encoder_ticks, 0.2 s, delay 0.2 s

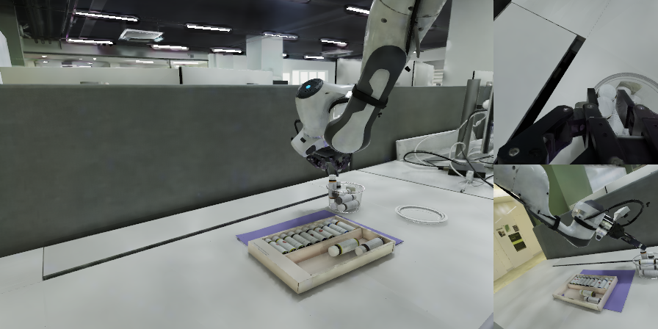R joints 3 50 -20 -90 -43 152 -89, 738 -243 116, 25 -60 -76, -90 -44 6, 21. Camera 150 499 354, 80 -55 -22, -57 -82 -2
2085,2622,1826,1026,1554,3778,1038,21

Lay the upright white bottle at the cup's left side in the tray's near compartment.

2112,2502,1826,958,1575,3713,1076,0
